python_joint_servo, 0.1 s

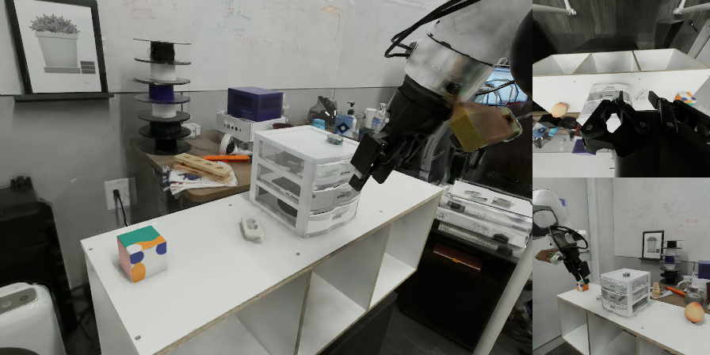R joints 0 -5 8 -146 -9 162 16, 530 79 173, 35 1 -94, 0 100 1, 60. Camera 278 504 365, 70 -59 -40, -61 -79 9
arm.servo_j([0.002, -0.089, 0.145, -2.552, -0.156, 2.830, 0.278])
arm.gripper.move(0.060)

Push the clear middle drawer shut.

arm.servo_j([0.002, -0.085, 0.144, -2.546, -0.155, 2.830, 0.277])
